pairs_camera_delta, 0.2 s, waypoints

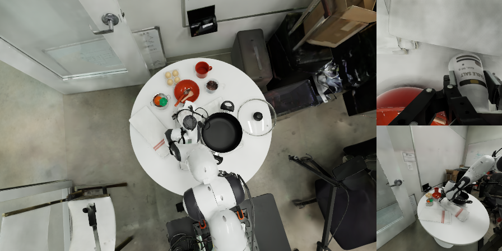R -47 -88 1287, -16 -21 97, -92 38 -7, 37. Camera 1287, -1 -17 -99

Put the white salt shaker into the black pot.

position x=+0 y=+3 z=-11 rotation rx=+0.1 ry=+0.1 rz=-0.1 grip=-36
